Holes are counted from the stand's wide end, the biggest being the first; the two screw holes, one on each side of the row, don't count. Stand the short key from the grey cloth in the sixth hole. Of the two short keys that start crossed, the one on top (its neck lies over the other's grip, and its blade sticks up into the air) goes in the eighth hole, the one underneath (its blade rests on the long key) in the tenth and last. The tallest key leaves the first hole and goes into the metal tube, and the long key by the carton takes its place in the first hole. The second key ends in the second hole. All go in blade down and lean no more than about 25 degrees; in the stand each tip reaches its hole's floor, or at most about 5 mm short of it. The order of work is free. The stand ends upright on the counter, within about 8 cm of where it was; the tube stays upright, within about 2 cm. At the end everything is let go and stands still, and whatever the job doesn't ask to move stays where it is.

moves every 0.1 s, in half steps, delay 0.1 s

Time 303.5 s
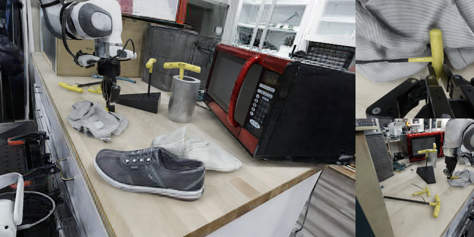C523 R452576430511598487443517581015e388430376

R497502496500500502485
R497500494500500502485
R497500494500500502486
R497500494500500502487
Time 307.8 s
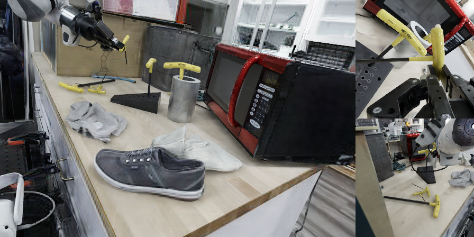C523 R453524454594527481508425435013e373429378

R511544585361444477490
R527556573388462481490
R542566560417478486490
R544554548450490491490
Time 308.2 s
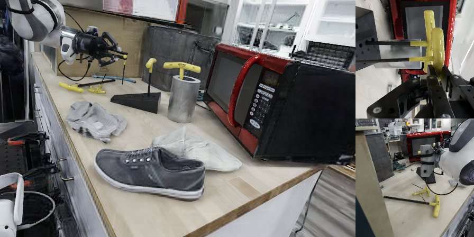C523 R456533460599510494510401501013e384433389

R541536546473496494490
R527512544491498495490
R515492544
R507480544505496495490
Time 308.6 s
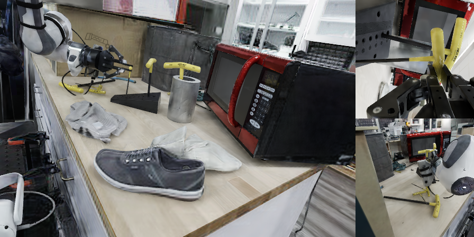C523 R461542461599508493509403521013e392438397

R502476542508494497490
R502478538508494497490
R501482532506496497490
R499490520
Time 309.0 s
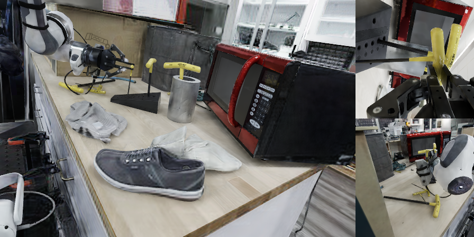C523 R462540464600507494508402520013e393439398

R498496512
R499500504
hold
hold
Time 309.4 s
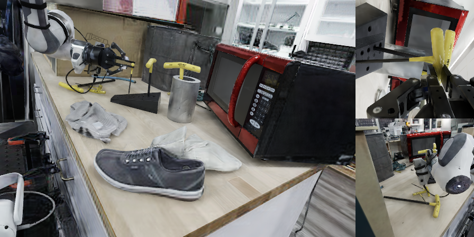C523 R462539467600506496507402518013e393439398

hold
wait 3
R508504497
R515508494
R515510494
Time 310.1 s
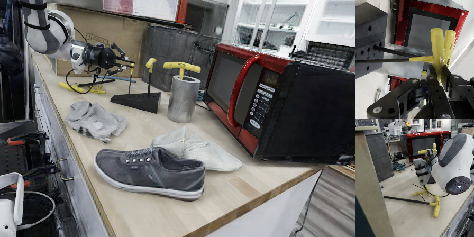C523 R462539467600506495507402519013e393439398

R513512494
R510514497
R506514497
R506512499
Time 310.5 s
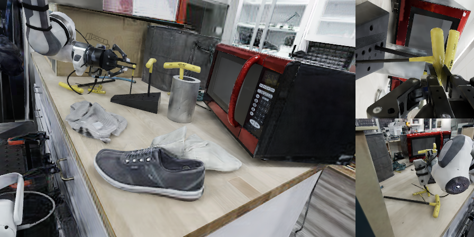C523 R463540466600506496507402519013e395440399

R506510499
R506508499
R508506501
R509506503
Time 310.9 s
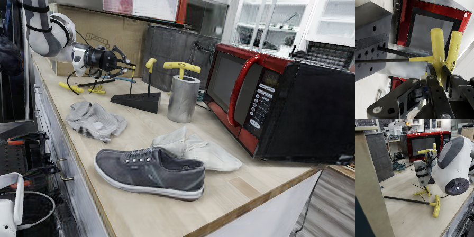C523 R463541466600506496507402520013e395440399

R510506502
R511506504
R508506501
R508506499
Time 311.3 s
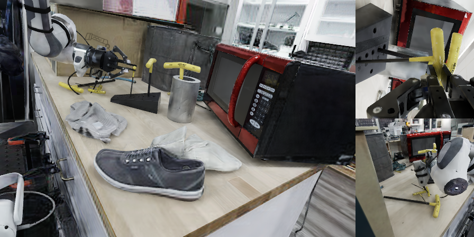C523 R464542467600506496507402520013e396441400

R503506495
R503508493
R503506493
R503506495
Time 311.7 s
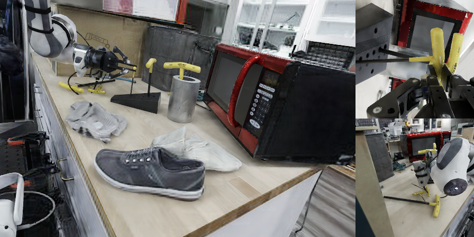C523 R464542467600506495507402520013e396441400

R503504495
R503502495
R503502495
R503502495
hold
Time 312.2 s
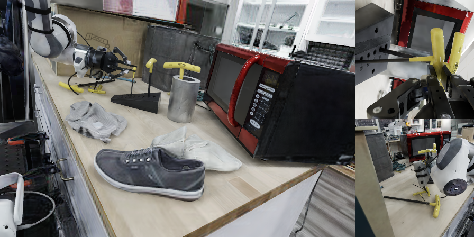C523 R464542467600506495507402519013e396441400

hold
hold
hold
hold
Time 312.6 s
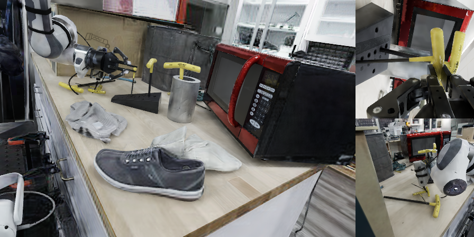C523 R464543466600506495507402518013e396441401

R500504498
R501506496502498500490
R503508491506498501490
R502510488510500500490
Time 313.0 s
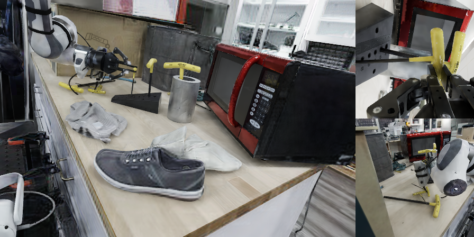C523 R464543466600506495507402518013e396441401

R501510482516500502490
R500512476523500503490
R499516470527498504490
R499518466529498504490
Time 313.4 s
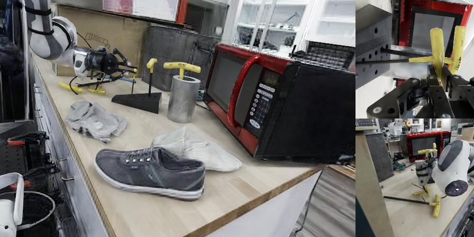C523 R465543464600505495506401509013e396441401

R500516472523498505490
R498512474519498505490
R498508476517498506490
R497504480515498506490
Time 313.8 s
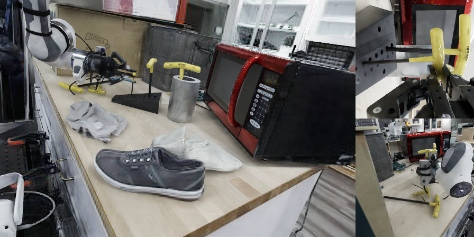C523 R465546461600506496506400498013e396441400

R498504484509498505490
R496506488505498503490
R497506490
R497506492
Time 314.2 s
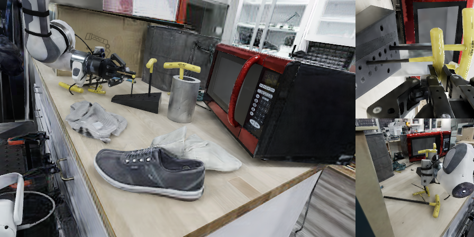C523 R465548460600507497507400493013e397441400

R497504492
R497504494
R497504494
R497504494
R499502494
R499502494
R499502494
